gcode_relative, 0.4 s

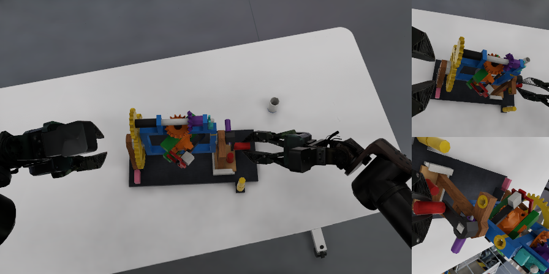R 493 -193 99, 40 76 -51, 86 -12 50, 19. L 472 127 316, 29 -45 -85, -95 -3 -31, 29. Camera 149 -28 1099, 36 -7 -93, -18 -98 0

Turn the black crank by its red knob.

T1 G91 G1 X-10.6 Y1.3 Z2.6 A0.0 B0.0 C0.0 S4.7
T2 G91 G1 X0.0 Y0.0 Z0.0 A0.0 B0.0 C0.0 S30.1
